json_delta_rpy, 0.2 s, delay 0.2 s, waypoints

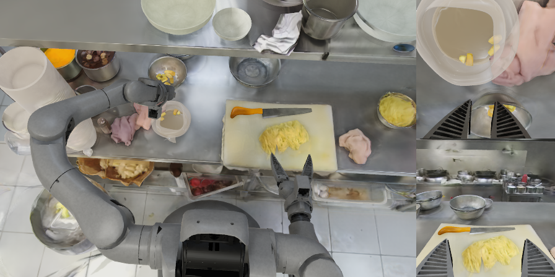R 343 -261 212, 94 0 -35, 0 -100 1, 119. L 636 217 109, 51 -4 -86, 14 99 4, 36. Camera -47 6 1294, 38 2 -93, 6 -100 0

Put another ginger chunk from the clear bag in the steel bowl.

{"left": {"position": {"x": -76.1, "y": -13.9, "z": -28.6}, "rotation": {"roll": 0.5, "pitch": 14.3, "yaw": -8.1}, "grip": 0.22}}
